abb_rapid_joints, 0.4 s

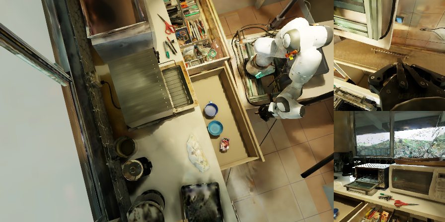R joints 69 4 16 -151 -39 137 108, 98 362 200, 38 -20 -90, -12 96 -27, 1. Camera 796 507 1773, -3 -18 -98, -98 19 0
MoveAbsJ [69.0,4.3,15.8,-150.6,-39.2,136.7,107.7], vmax, fine, tool0;
g_MoveTo 0.6;

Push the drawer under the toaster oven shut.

MoveAbsJ [69.4,17.2,12.3,-147.4,-52.4,143.1,119.6], vmax, fine, tool0;
g_MoveTo 0.0;
